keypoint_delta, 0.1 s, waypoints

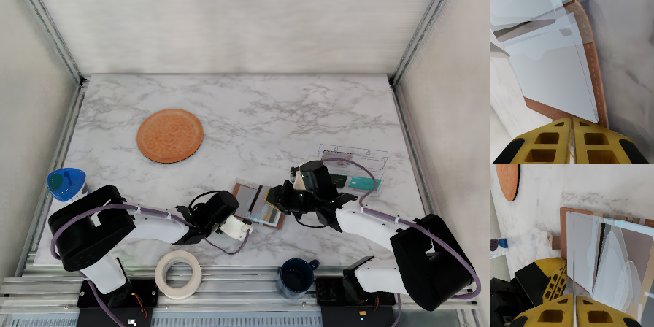R 74 876 400, -72 62 31, 60 79 -17, 1. L -35 932 403, 32 73 61, -46 68 -57, 0. Camera 944, 1 86 51, 100 -1 0

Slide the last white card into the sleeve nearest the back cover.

R496510499513517496509509496 L496510495495511485497513487
